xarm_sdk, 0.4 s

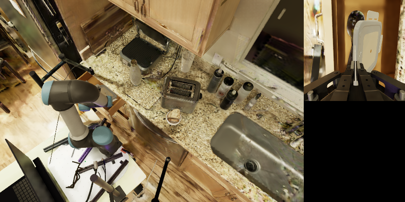R 218 351 -11, 29 10 -95, 96 1 29, 3. Camera -110 -497 1435, 35 30 -89, 65 -76 0
arm.set_servo_cartesian([218.0, 350.8, -10.5, 163.1, -5.3, 92.5])
arm.set_gripper_position(29)

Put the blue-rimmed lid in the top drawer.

arm.set_servo_cartesian([249.1, 357.3, -28.3, 161.1, -4.3, 89.8])
arm.set_gripper_position(1)
